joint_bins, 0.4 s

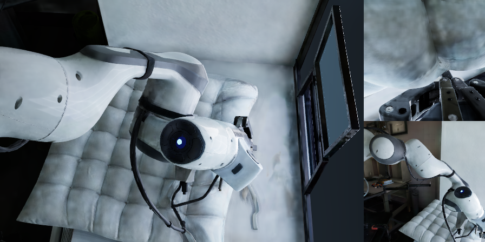R joints 9 59 -6 -83 66 172 -22, 806 11 35, 55 13 -82, 45 79 42, 0. Camera 489 -296 920, 21 43 -88, 90 -43 0

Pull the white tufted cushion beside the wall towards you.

128 128 128 128 128 128 128 0
